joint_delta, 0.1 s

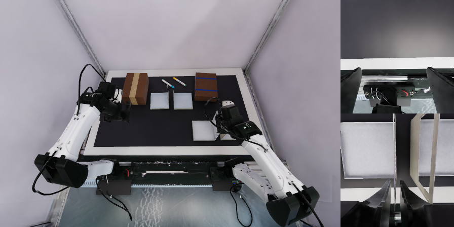R joints 19 51 44 -48 12 14, 215 -259 144, 60 -2 -80, 1 -100 3, 11. L joints -9 75 72 -69 -4 -7, 242 277 189, 32 1 -95, -2 -100 -1, 91. Camera -101 -15 855, 49 3 -87, 1 -100 -3

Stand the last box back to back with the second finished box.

R535450523402529538505 L500500500500500500501
